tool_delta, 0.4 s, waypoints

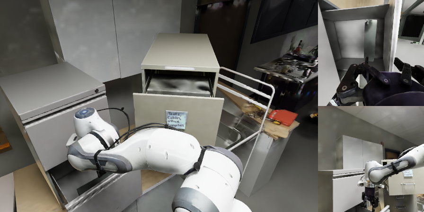R -285 724 596, -9 99 10, 65 13 -75, 79. Camera 1116, 0 54 84, 100 0 0

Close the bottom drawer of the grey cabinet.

R480580502513499502499
